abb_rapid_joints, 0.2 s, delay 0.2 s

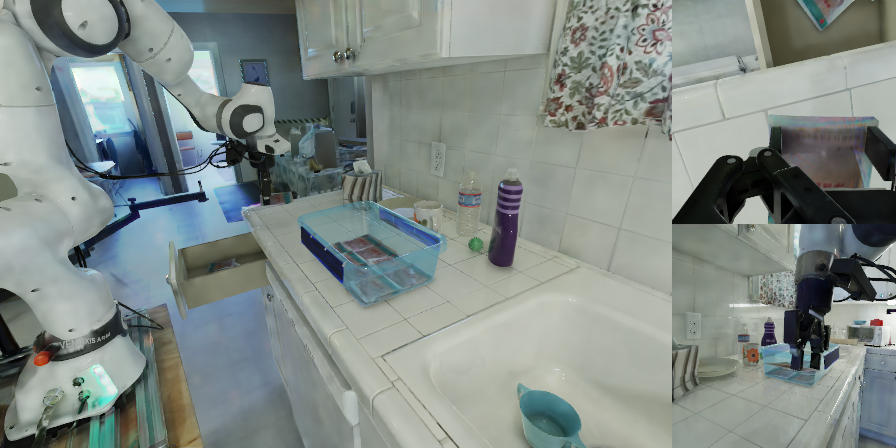R joints -37 9 66 -126 3 136 43, 485 289 127, -1 20 -98, 30 94 19, 64. Camera 156 -695 438, 47 79 -38, 84 -53 -7
MoveAbsJ [-37.3,9.0,65.7,-126.5,3.2,136.2,43.2], vmax, fine, tool0;
g_MoveTo 64.4;

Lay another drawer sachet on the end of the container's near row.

MoveAbsJ [-38.1,12.3,61.0,-120.1,1.1,130.9,36.2], vmax, fine, tool0;
g_MoveTo 54.6;
